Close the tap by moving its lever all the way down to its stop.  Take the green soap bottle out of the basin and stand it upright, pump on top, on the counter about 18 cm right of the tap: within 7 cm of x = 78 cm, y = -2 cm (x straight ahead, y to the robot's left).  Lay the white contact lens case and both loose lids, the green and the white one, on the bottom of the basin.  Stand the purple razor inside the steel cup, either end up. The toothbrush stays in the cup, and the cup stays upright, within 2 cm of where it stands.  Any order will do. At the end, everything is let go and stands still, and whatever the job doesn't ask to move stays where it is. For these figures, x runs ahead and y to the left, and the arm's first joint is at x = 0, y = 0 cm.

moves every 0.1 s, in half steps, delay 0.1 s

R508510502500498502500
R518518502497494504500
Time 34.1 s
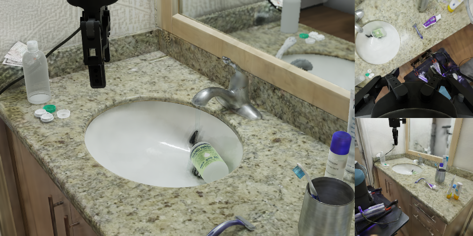C529 R470583424502600501504501400085

R542546505494486511500
R558566506491480516500
R582592509489474522500
R592602509487470524500
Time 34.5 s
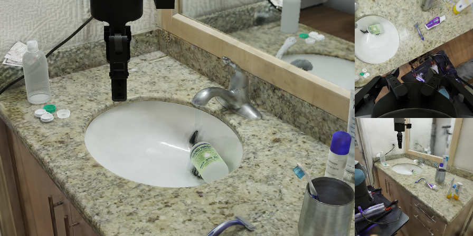C529 R478591425495600497514498401085

R600610508487468526500
R600608508487468526500
R601608506487468526500
R603608505487468526500
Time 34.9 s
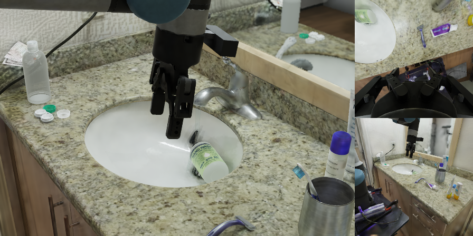C529 R496609427482597487533493406085

R604608501488468526488
R602606501490470527488
R597600495493474525476
R593592493495476525487
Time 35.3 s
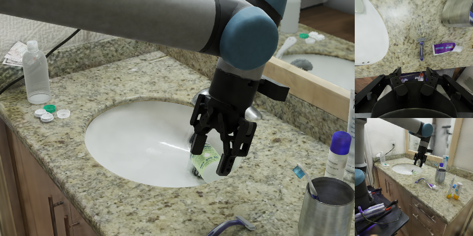C529 R514628427470592476552494415072

R576576489496482520480
R563562491496484518491
R538542492498490512488
R527530495498492508500
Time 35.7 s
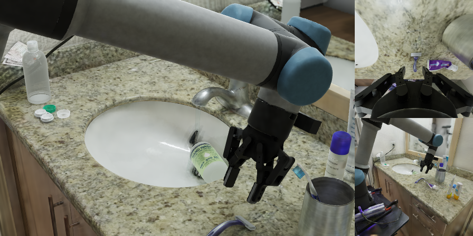C529 R528641426463588469562499421050

R509514496
R505508497
hold
hold
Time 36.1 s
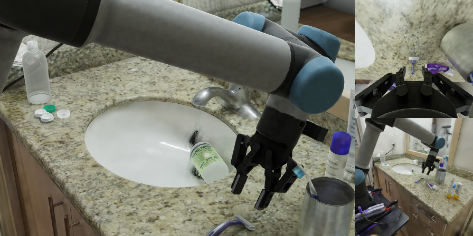C529 R530643426462587468564500423048

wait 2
R495510495
R490520490
R483532484
R479538481
R481534484
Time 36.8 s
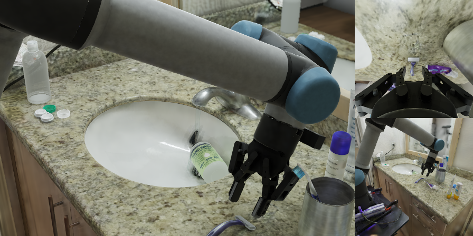C529 R528647424462587468564500423048

R484528487
R487520491
R489518492
R493508494
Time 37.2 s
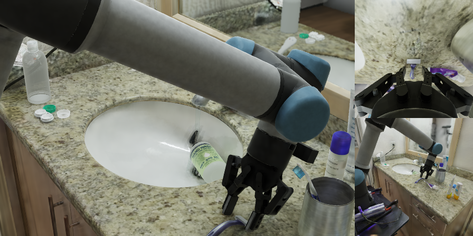C529 R526653422462587468564500423048

R497502495
R498498498500500500478
R498498498500500500478
R498498500500500500460
